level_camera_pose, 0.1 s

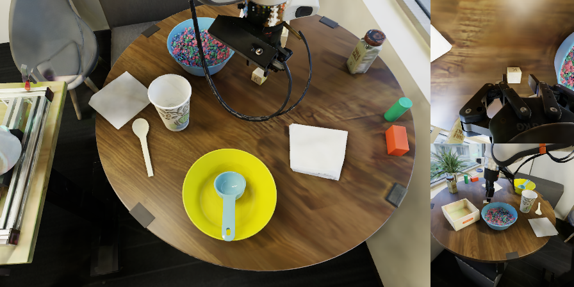R 107 505 467, 7 99 10, -75 -1 66, 47. Camera 563, 0 89 46, 100 0 0
R527626367507599510425499566047

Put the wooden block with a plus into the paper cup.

R528630368509599511424499565047
